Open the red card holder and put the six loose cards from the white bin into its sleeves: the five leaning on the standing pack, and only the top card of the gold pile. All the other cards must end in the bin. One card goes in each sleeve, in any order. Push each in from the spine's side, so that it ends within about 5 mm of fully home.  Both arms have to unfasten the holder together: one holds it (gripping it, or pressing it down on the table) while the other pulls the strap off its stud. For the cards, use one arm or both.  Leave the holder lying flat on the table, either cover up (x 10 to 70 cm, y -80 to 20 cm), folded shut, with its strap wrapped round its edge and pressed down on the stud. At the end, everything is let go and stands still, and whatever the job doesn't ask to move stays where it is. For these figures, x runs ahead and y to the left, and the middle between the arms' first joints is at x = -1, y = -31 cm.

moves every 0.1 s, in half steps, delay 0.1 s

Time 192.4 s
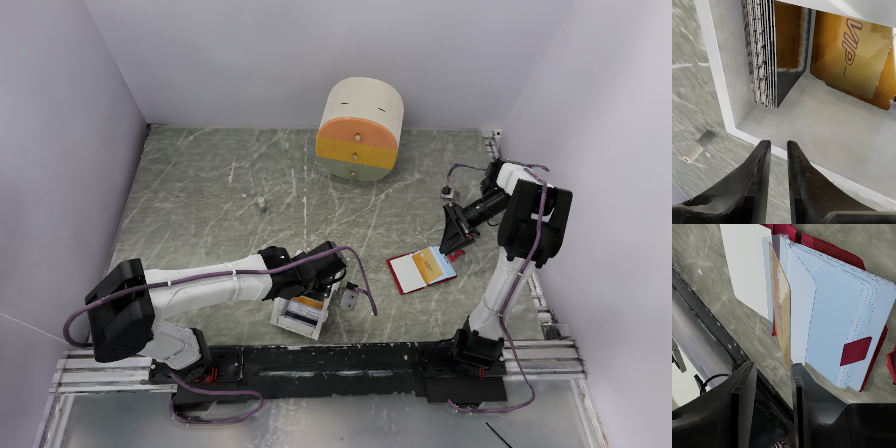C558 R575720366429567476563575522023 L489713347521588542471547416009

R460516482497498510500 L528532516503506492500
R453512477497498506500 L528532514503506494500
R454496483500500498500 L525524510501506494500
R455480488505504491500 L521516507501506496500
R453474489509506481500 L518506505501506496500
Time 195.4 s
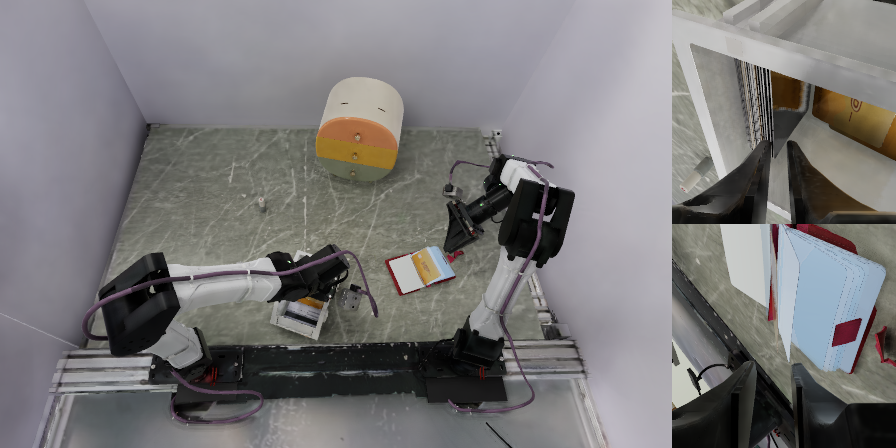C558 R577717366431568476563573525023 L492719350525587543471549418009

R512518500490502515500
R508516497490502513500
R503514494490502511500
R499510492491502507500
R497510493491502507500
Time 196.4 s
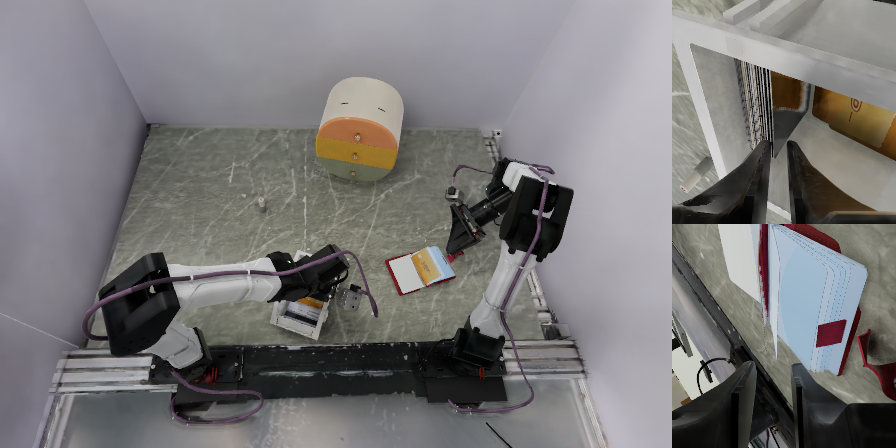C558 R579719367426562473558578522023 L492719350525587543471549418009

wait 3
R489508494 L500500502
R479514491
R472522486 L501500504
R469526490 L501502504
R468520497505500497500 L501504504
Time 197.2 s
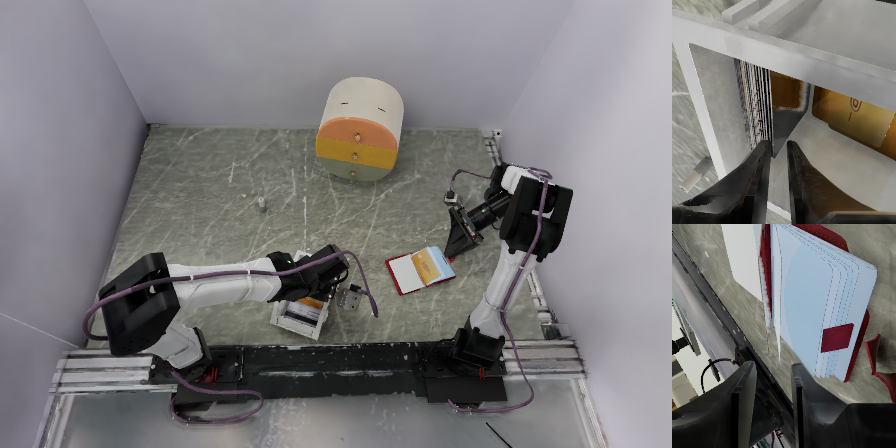C558 R577721363425559471556580519023 L492719350525587543471549418009

R471514502509500495500 L501506504
R473506504509502495500 L501506504
R475502505509502495500 L501508504
R481498507509502495500 L501508504
R483498508511502495500 L503508505
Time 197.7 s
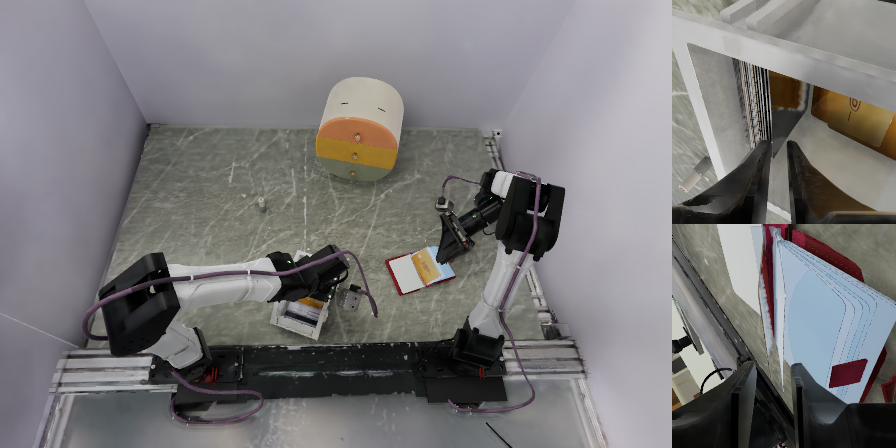C558 R573724362425559470556581518023 L492720349524587543471549418009

R481498503509502495500 L503508505
R485496504509502495500 L505506505
R483496504509500495500 L505506505
R481496505509500495500 L505506507
R483498504509502495500 L505506507
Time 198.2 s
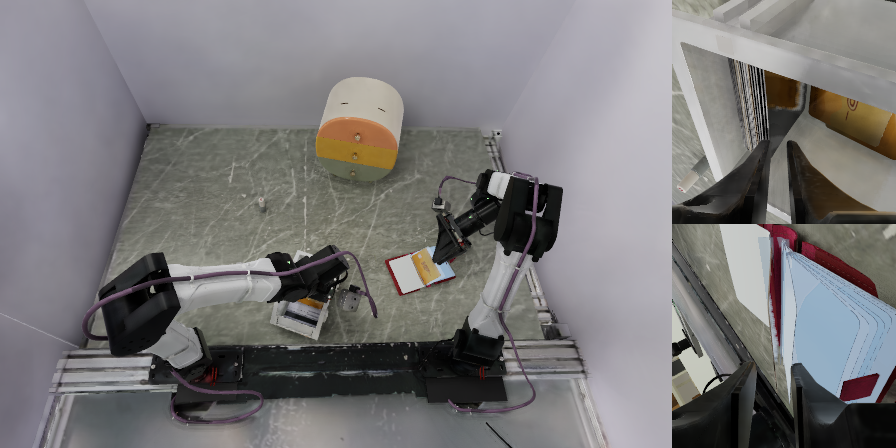C558 R571724362425559470556580519023 L492720349524587543471549418009

R487496506509502495500 L503506505
R493496507509502495500 L501506504
R495496509509502495500 L500504502
R495496507508500497500
R495496507508500497500
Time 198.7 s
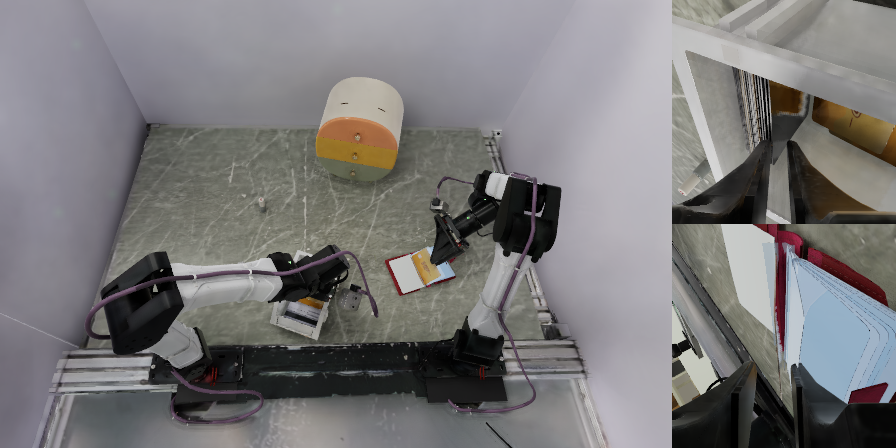C558 R570724361425560471557580519023 L492721350525587544471549418009

R495496507508500497500
R495496505
R498500502
hold
hold
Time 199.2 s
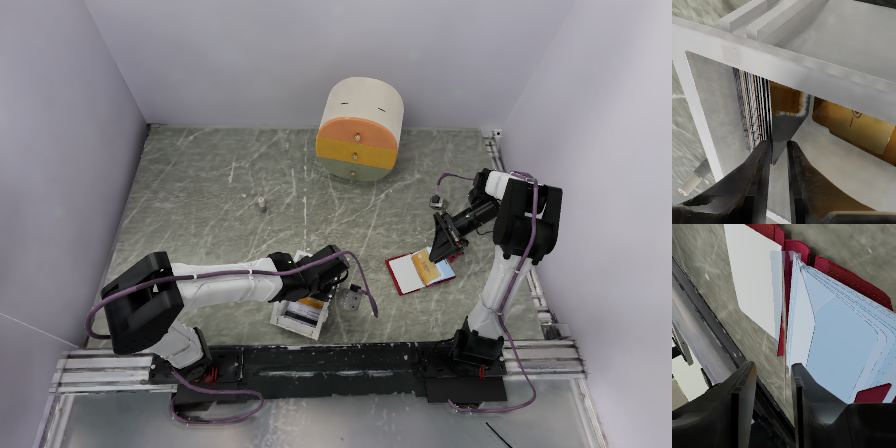C558 R569723362426562473558578522023 L493721350525587543471549418009

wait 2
R492494497500500498500 L500502500
R483488493501500494500 L500506498
R473482490504500488500 L498508498
R469478491507500483500 L498508498
R471482492509502479500 L499508496
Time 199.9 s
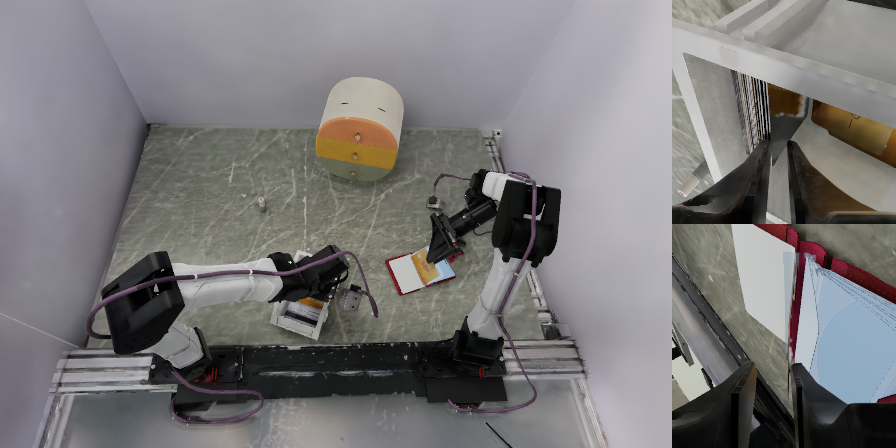C558 R565721360428565474560576523023 L493721350525586544471550418009

R475490494508502475500 L495510489
R477500493508502471500 L494510485
R479506495509502469500 L493510481
R479512495509502465500 L491510478
R482518497511504463500 L489508478
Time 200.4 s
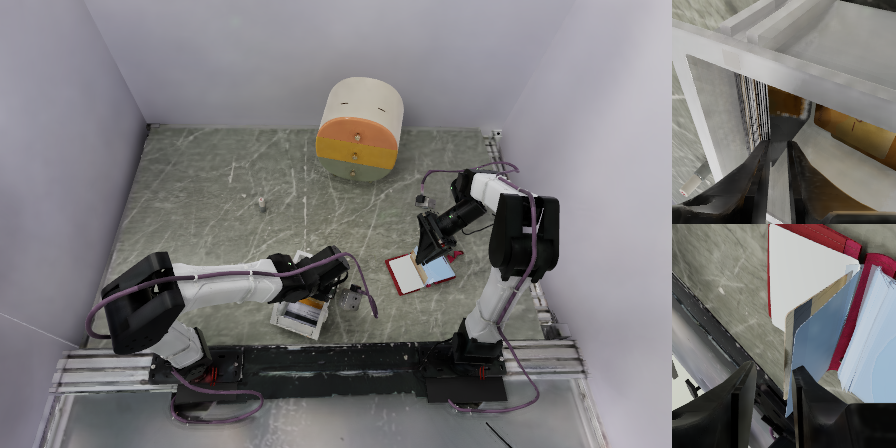C558 R558718358436573477568568527023 L493721351525586545472551419009

R484524500511504463500 L489508478
R486530502511504463500 L489510478493500503500
R489532506513506466500 L489510478493500503500
R495532509513506467500 L489510478493500503500
R498530512512506471500 L489508480493498503500
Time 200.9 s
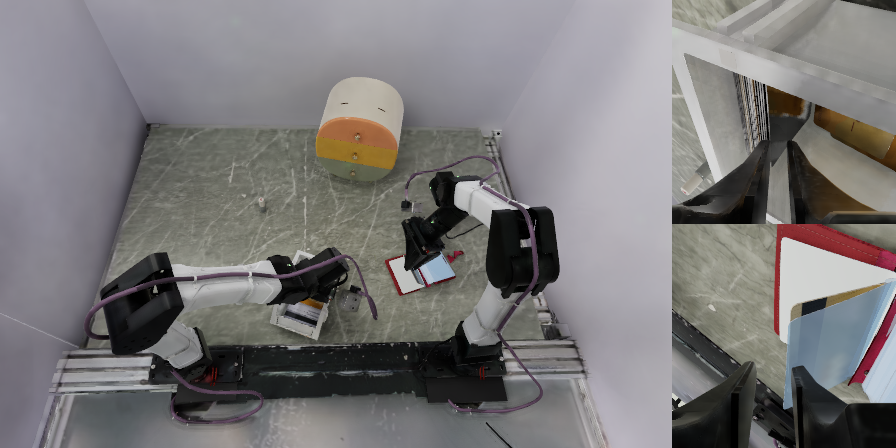C558 R552721354450584480579554530023 L493721350526585546471552419009

R505522519511506479500 L490508484493498503500
R506522517511504481500 L495500493
R506522515509504483500 L505490505
R505524511509502483500 L509488509505500495500
R501524510510500483500 L511488510505500495500
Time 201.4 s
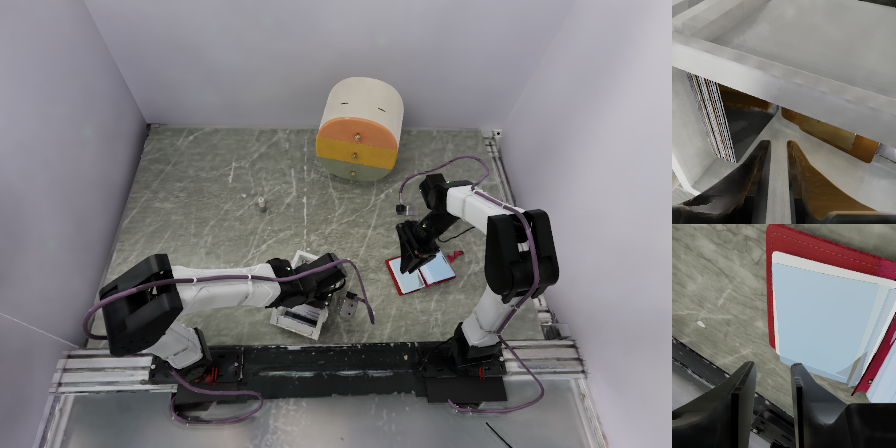C558 R551723354456588482583548530023 L490724346522588541471547417009

R504520513510500485500 L511488510505500495500
R508514515510502487500 L511488510505500497500
R510510518510502489500 L509488509505500497500
R512508518507502491500 L511488510505500495500
R512508516507500491500 L511488508505500495500
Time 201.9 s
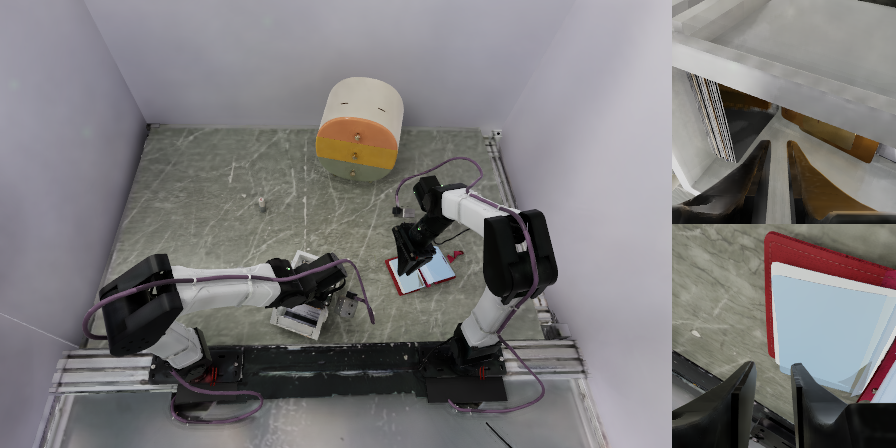C558 R550725353459590483584544530023 L490724346523588541471547417009

R510508514505500493500 L509490507
R508508513505500493500 L507490505
R507506509505500495500 L503492505
R503504507 L501494504
R501502504 L502496502
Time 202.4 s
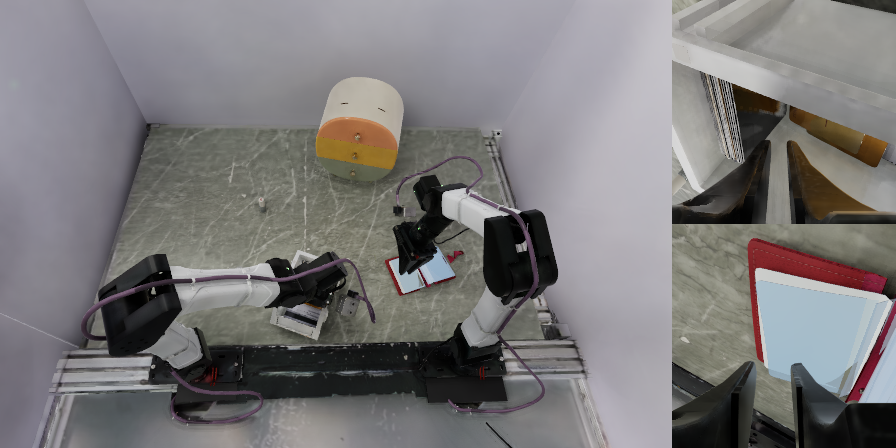C558 R551726355462592486586540531023 L491723347525587543472549417009

hold
hold
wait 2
R502470500497500506500 L500496500
R506440501494500511500 L500492500
R506430503496500514500 L500492502
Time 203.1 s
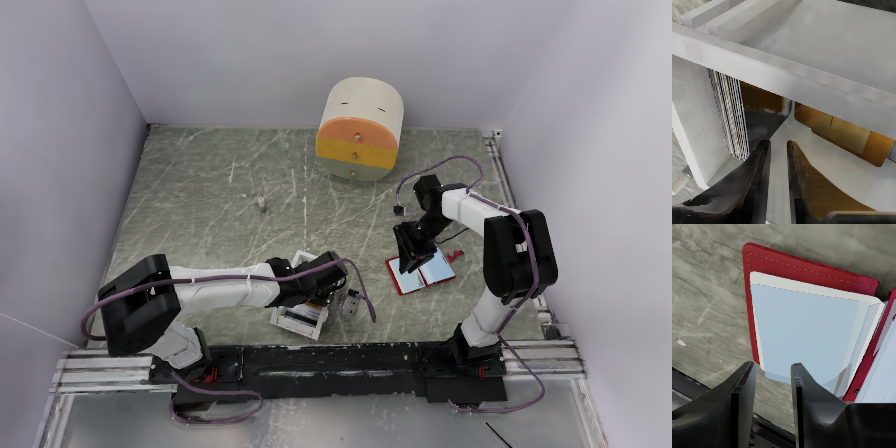C558 R551725356463592486586540531023 L492722348525586544472550418009

R527428508493498523500 L498490500
R549436507487498533500 L494490499
R571454510482496542500 L492494501497502506500
R577472511477494545500 L491498505497502506500
R561488499478490543500 L489502505497502508500
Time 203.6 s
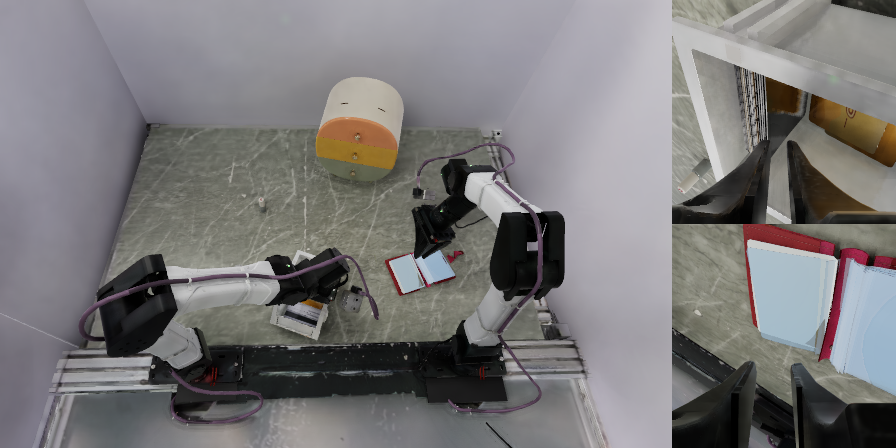C558 R563715363450585487581552527023 L494719349527585545473551418009

R553490498479488546500 L489506505495502507500
R545486498483488546500 L491508507495500507500
R544484504486490544500 L489512508495500507500
R527486496487494534500 L487516504495500507500
R514492490490494529500 L486520500493502509500
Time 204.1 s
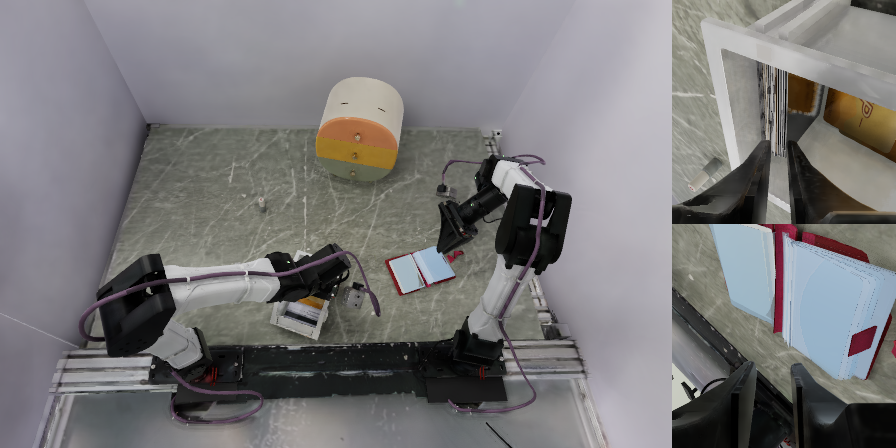C558 R574717366437574478570567524023 L494717350528585546474552419009

R504496488490496525500 L488520498493502509500
R505502495491498523500 L488520498493502509500
R508506497491500521500 L488520498493500509500
R508504497491502519500 L488522498493500509500
R505500497493502519500 L488522496493500509500
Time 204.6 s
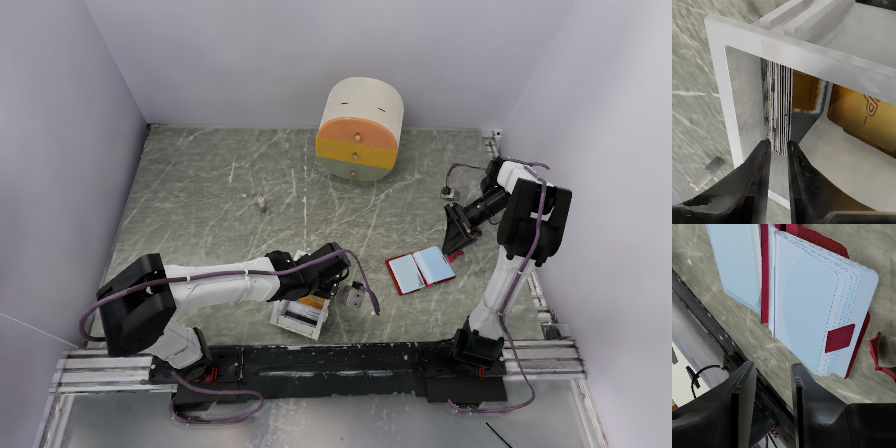C558 R578720366432569474564573525023 L494717351527585545473552419009

R503500496493502519500 L491518495495502505500
R499496496491502517500 L495510495
R497492493492504515500 L498506498
R495488493492504513500 L496506497
R493486493492504513500 L496508497
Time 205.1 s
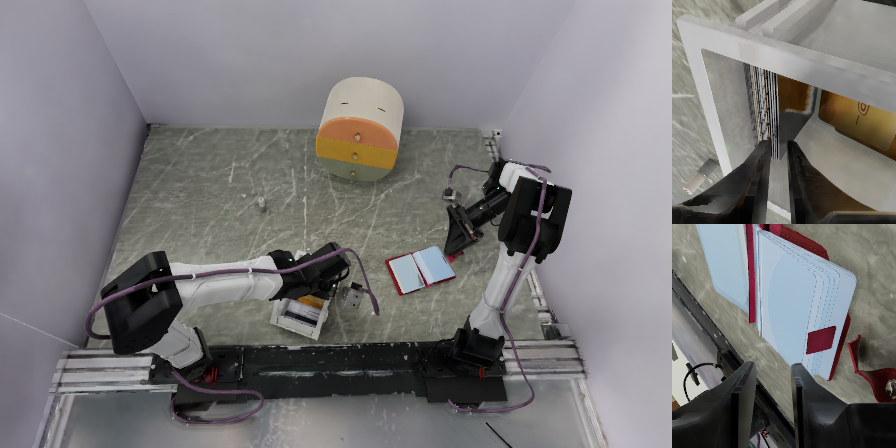C558 R579721367431567473562574525023 L493719351525587543471549418009

R493486493492504513500 L496510497
R493486493492504513500 L496510497
R493490493492504511500 L496512497
R495492493495504507500 L496510497
R497496495 L498510500
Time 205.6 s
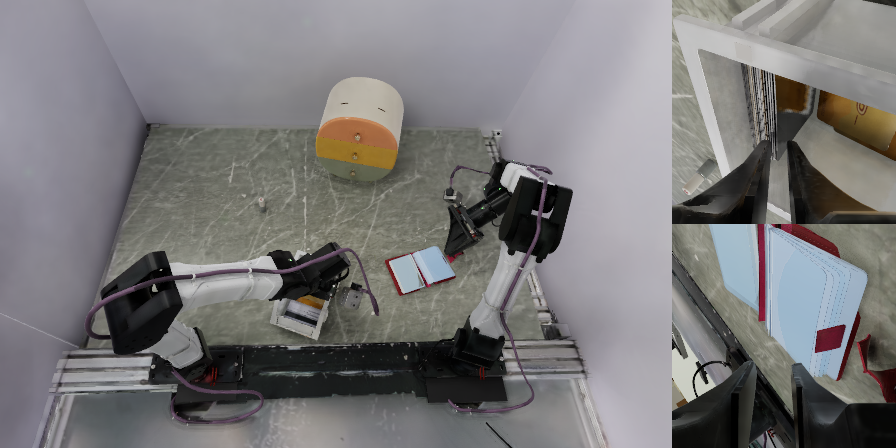C558 R578720366427563473559578522023 L493720350525587543471549418009

L498508500
L498508500
L498508500
hold
hold
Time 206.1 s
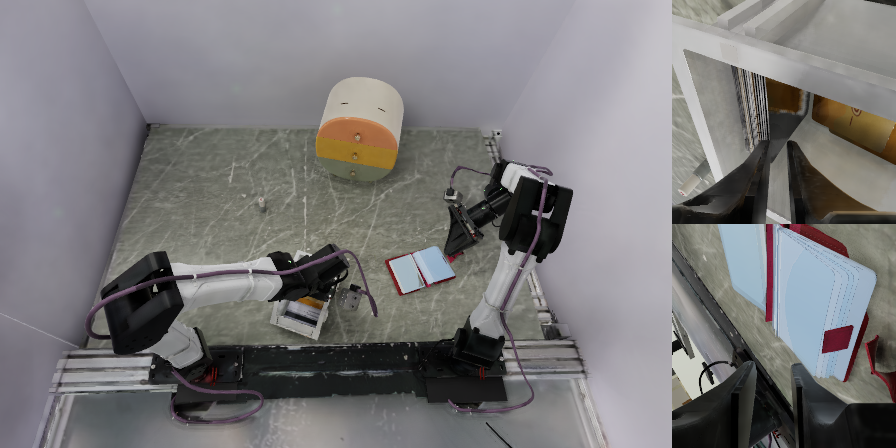C558 R578719366426562473558579521023 L492721350525587543471549418009

hold
hold
hold
hold
L500500500
L500498502
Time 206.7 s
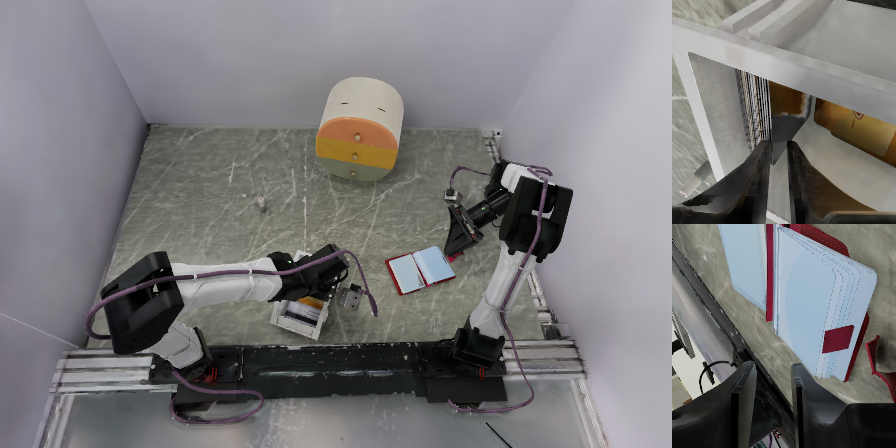C558 R578719366426562473558579521023 L493721350525586543471550418009

L500500502
hold
L500504502
L500504500
L502504500
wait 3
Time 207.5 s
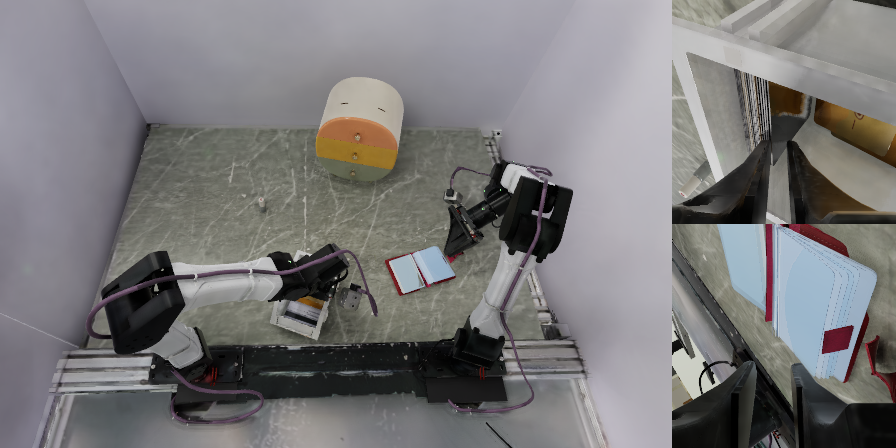C558 R578720366426562473558579521023 L493721351525587543471549418009

L500506500
L500508500
L501508496
L497510492
L496510487
L494510483
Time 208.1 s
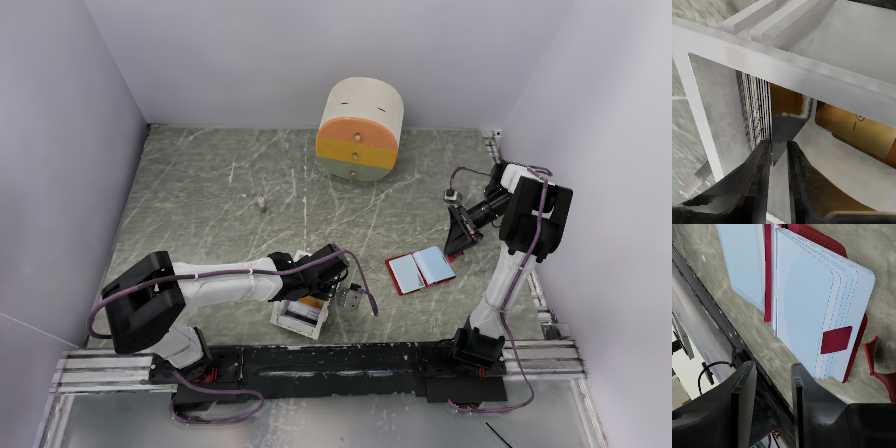C558 R578720366426562473558579521023 L493721351526586545472551419009

L491510478
L487510476
L487508476493500503500
L487510476493500503500
L489510476492500503500
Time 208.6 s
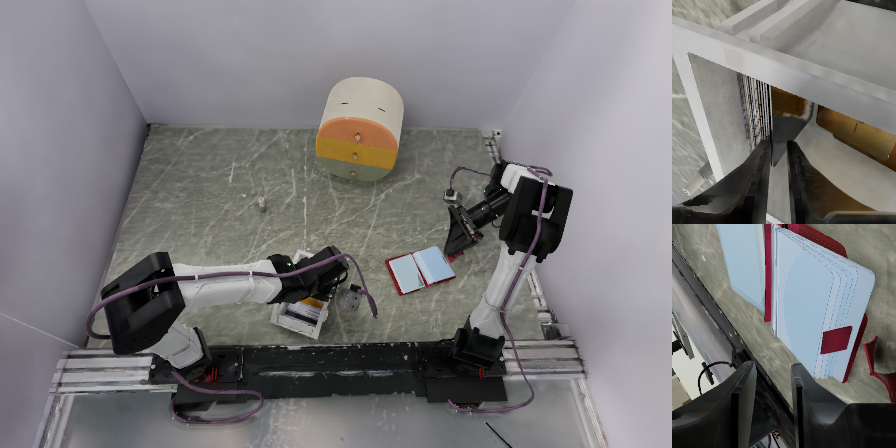C558 R578720366426562473558579521023 L493721351526585546472552420009

L489508476492500503500
L489510476492500503500
L489508476492500503500
L489508478492500503500
L489508480493500503500
L498494498
L507486507505498497500
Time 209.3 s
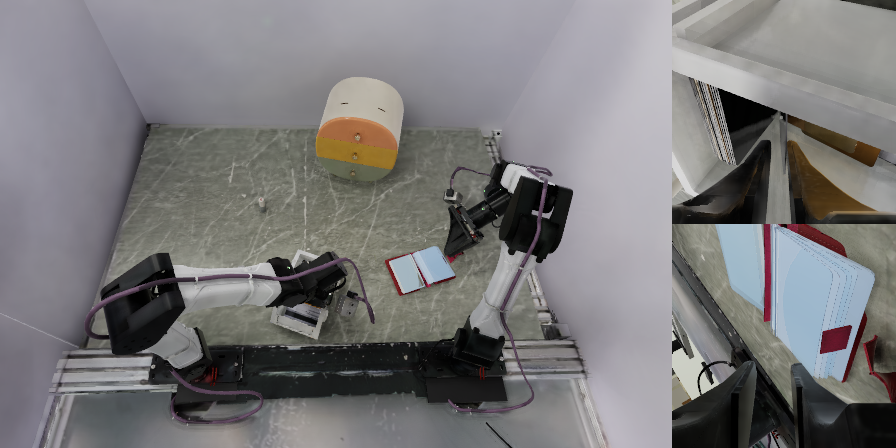C558 R578720366426562473558578522023 L490724347523588541470546417009

L508484511505498495500
L508484511505498495500
L508484511505500495500
L509486509505500497500
L509490509
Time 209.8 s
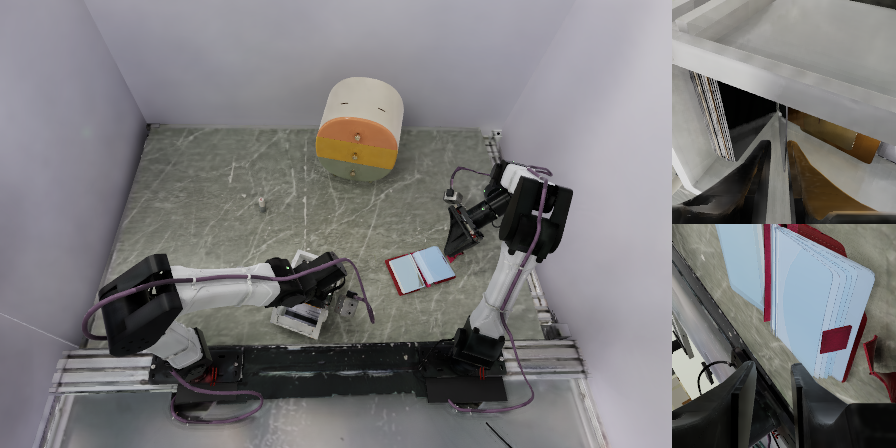C558 R578720366426562473558578522023 L490723347524588542471547417009

L509492507
L509494507
L507496505
L505498505
L501500504
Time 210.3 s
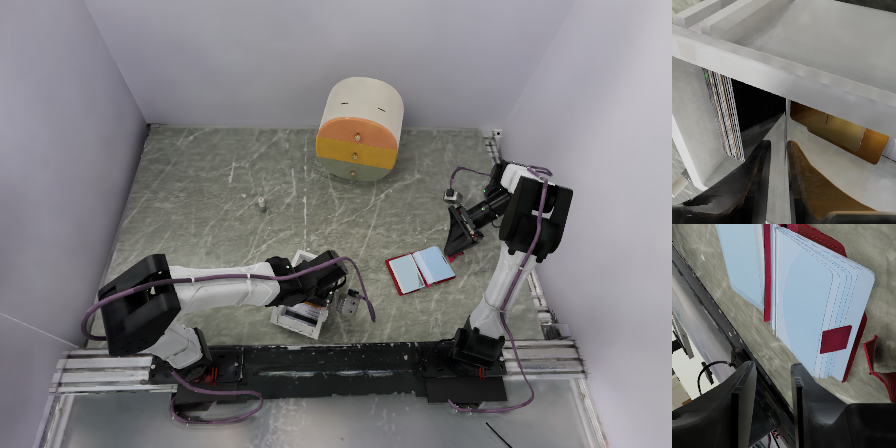C558 R578720366426562473558578522023 L491722347525587542471548417009

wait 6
L500504498
L498504498
L499508496
L495514491
L495514491
L493514491
L490516488
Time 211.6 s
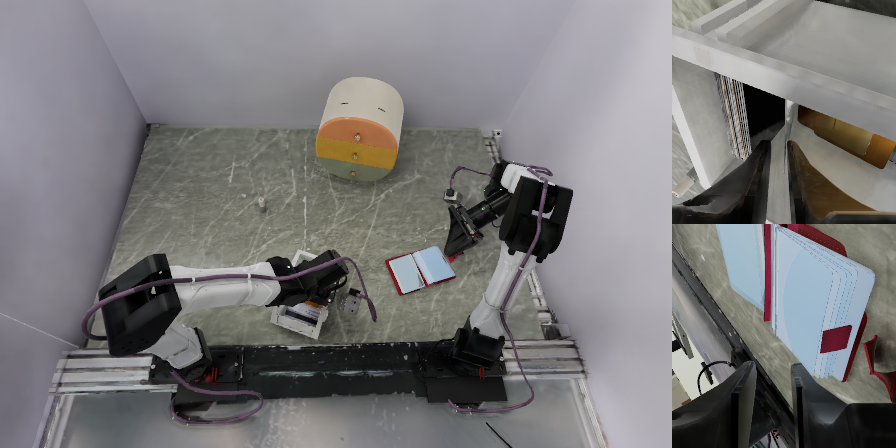C558 R578720366426562473558578522023 L493722348526586544472550418009

L488518488
L488518488497498504491
L489514492498498502491
L492488487
L489466480
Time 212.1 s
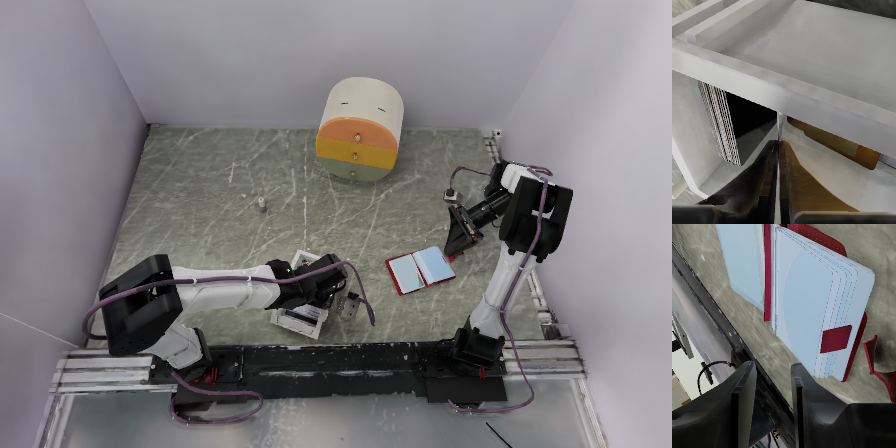C558 R578720366426562473558578522023 L492723347525587543470549418000

L486422474
L482376471
L495352481501500496500
L502352484503504496500
L523406491502516498500
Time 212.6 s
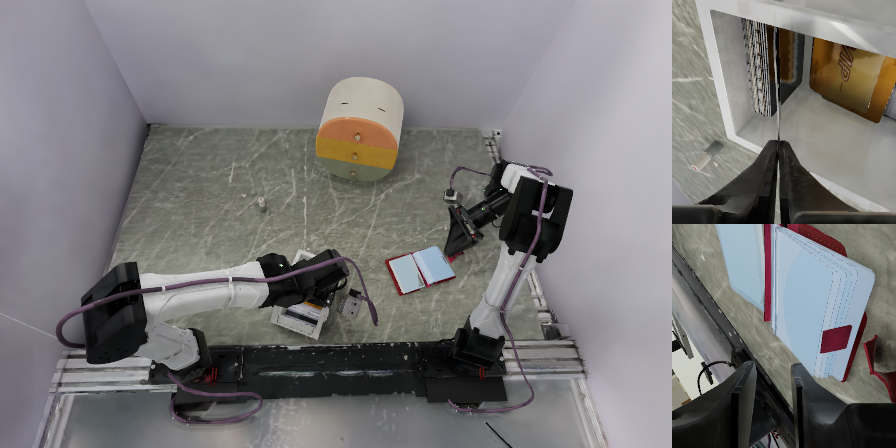C558 R578720366426562473558578522023 L493708344528585544471551419000

L545450498502526498500
L546480503504528499500
L565488509505534497500
L589480517508540489500
L592472517508538485500
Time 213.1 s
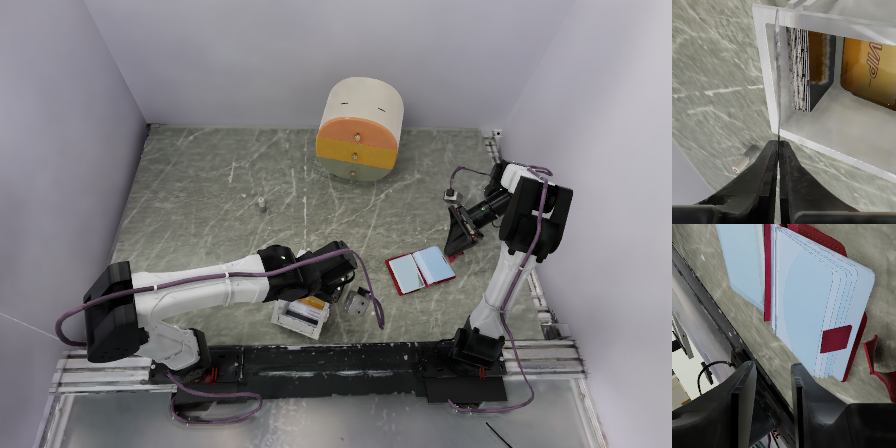C558 R578720366426562473558578522023 L499701345532584543461553425000

L602466521511542481500
L608464522511544479500
L598466518511540479500
L604466521511542479500
L606464523511544479500
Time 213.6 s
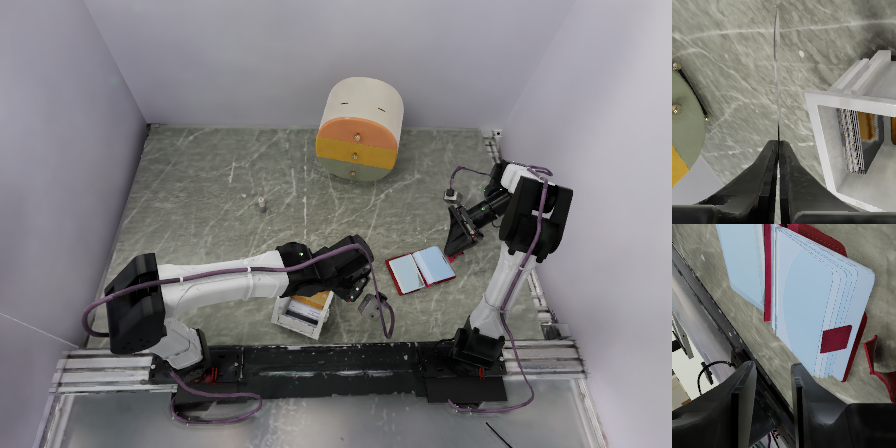C558 R578720366426562473558578522023 L515701347547580537447559439000

L598462524511540479500
L602460525511540477500
L602460523513544478500
L596458522511540479500
L600458522511542477500
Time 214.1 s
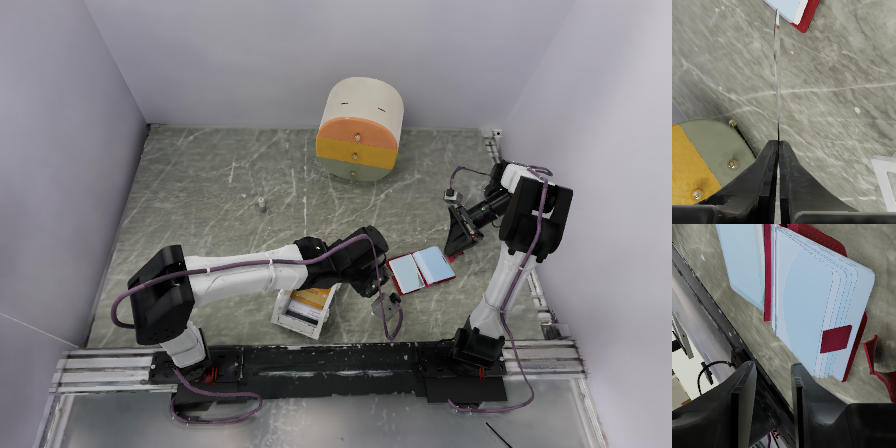C558 R578720366426562473558578522023 L531700351559575529440565454000

L602458523511544477500
L592458519511540479500
L590474519512540475500
L587488516514540472500
L573516514515532466500
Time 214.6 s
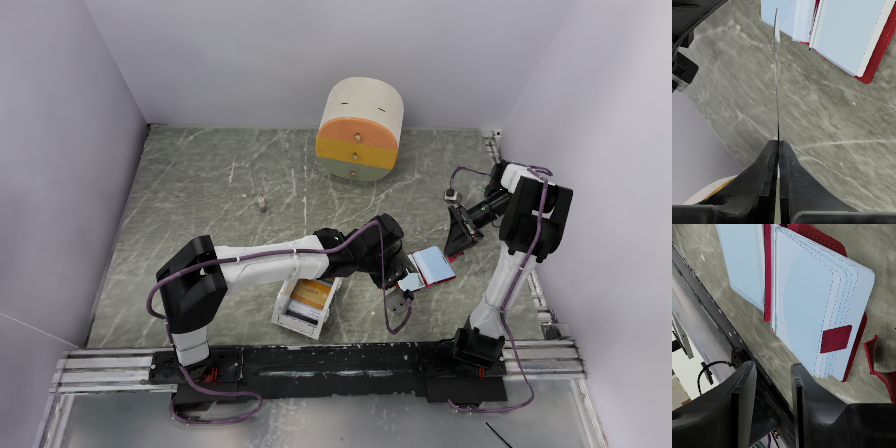C558 R578720366426562473558578522023 L546700354569569519437572470000

L559532512515522464500
L539540508513514464500
L531532507513510467500
L531512510513508467500
L531496510510508469500
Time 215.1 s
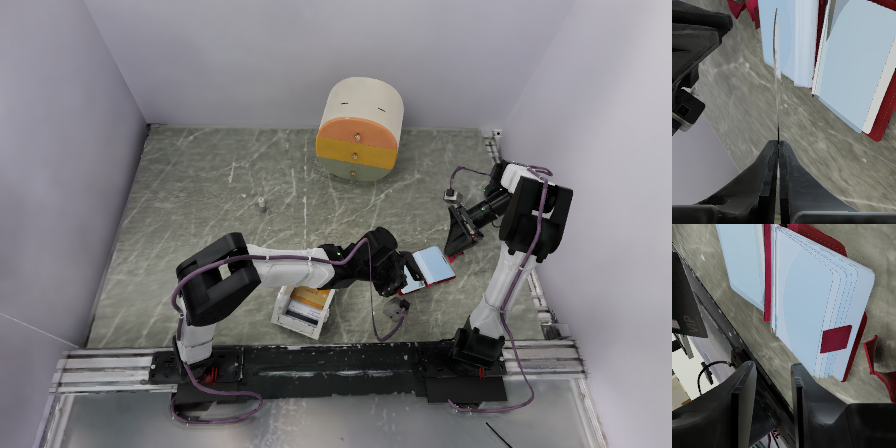C558 R578720366426562473558578522023 L551713355578559518444580479000

L527490510510508471500
L521492507507506477500
L515496506507506481500
L511498506505506482500
L509500505504506484500
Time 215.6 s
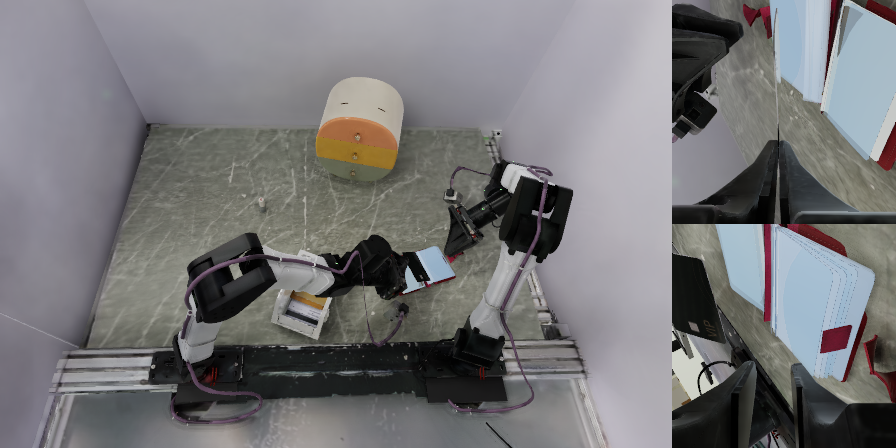C558 R578720366426562473558578522023 L553715356584551520452586483000

L509502505504506486500
L507498505502504486500
L507494505502504488500
L505490505501504490500
L505488505501506492500
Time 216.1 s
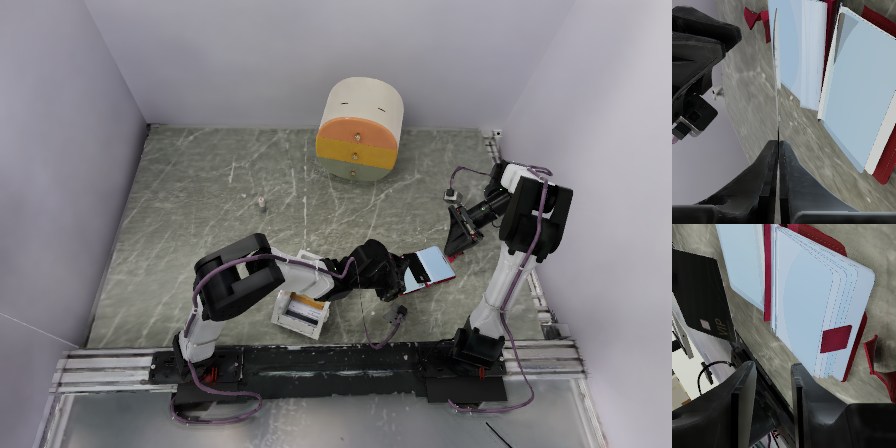C558 R578720366426562473558578522023 L554717356586547520455588484000

L504490503501506494500
L502492502499504496500
L502494502
hold
hold
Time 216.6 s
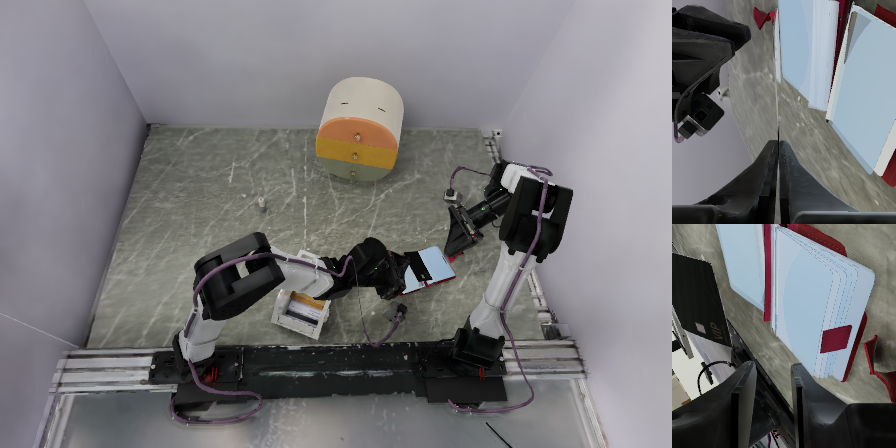C558 R578720366426562473558578522023 L555716356587545519457589484000

hold
hold
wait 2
R494514515 L501512510
R492524527 L504524515
R490528531 L504526517
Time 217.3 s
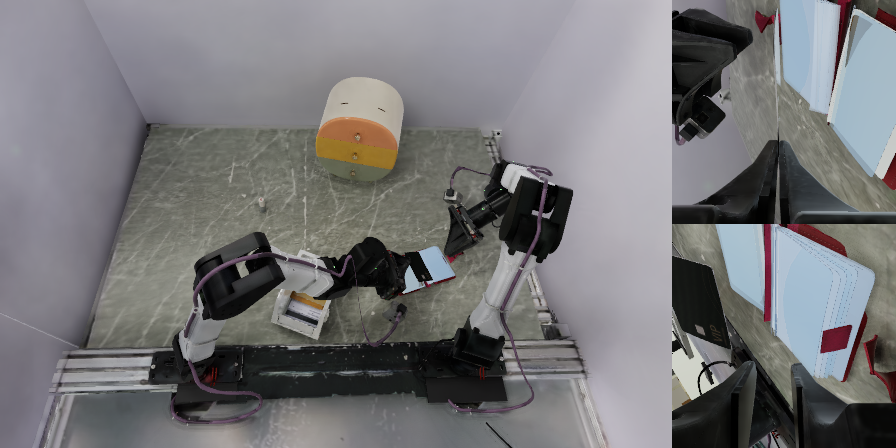C558 R578720366426562473559578521023 L555717357587545518457589484000

R491538535 L506526517
R488546529 L510514516
R488544525 L514504516505504495500
R489542521 L512502512505504495500
R491538519 L515496510505502493500
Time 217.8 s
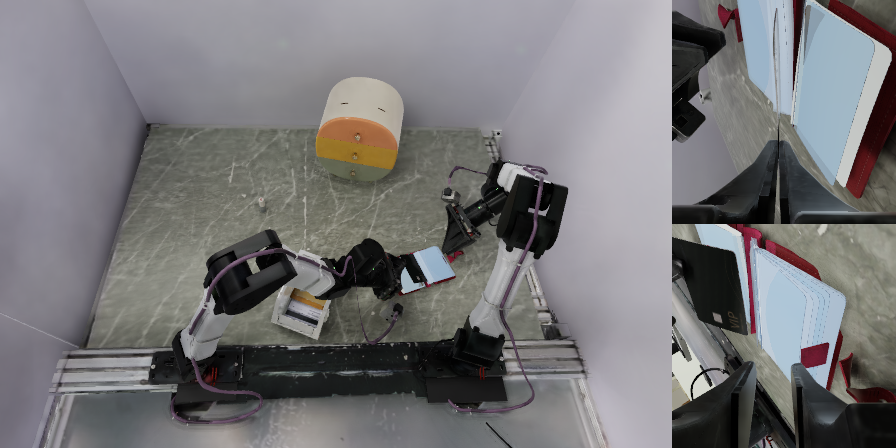C558 R578724369427563473559578521023 L553726359586548518455587483000

R491538517 L515492506505502493500
R490536515 L516490504505502493500
R490532513 L512494504503502494500
R490526511 L512498502
R488524510 L510496503
